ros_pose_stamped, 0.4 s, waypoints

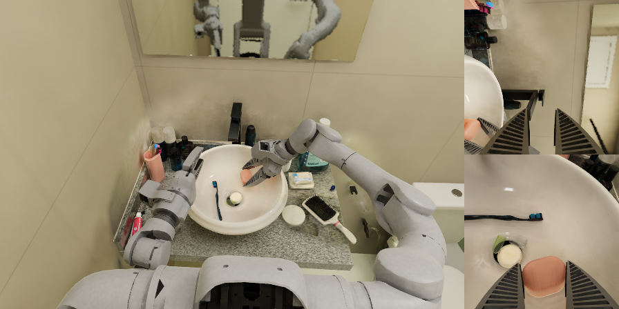R 602 -2 92, 13 57 -81, 97 8 21, 65. L 481 146 321, 97 -21 -10, 10 -2 99, 39. Camera -140 16 981, 69 3 -72, 5 -100 0
right_pose: {position: {x: 0.6018, y: -0.0021, z: 0.0920}, orientation: {x: -0.621, y: -0.721, z: -0.271, w: 0.143}}
right_gripper: {position: 0.0647}
left_pose: {position: {x: 0.4809, y: 0.1460, z: 0.3207}, orientation: {x: 0.577, y: 0.468, z: 0.420, w: 0.521}}
left_gripper: {position: 0.0385}

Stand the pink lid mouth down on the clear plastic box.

right_pose: {position: {x: 0.5997, y: -0.0179, z: 0.1691}, orientation: {x: -0.721, y: -0.577, z: -0.336, w: 0.185}}
right_gripper: {position: 0.0477}
left_pose: {position: {x: 0.4809, y: 0.1457, z: 0.3209}, orientation: {x: 0.577, y: 0.468, z: 0.420, w: 0.522}}
left_gripper: {position: 0.0402}
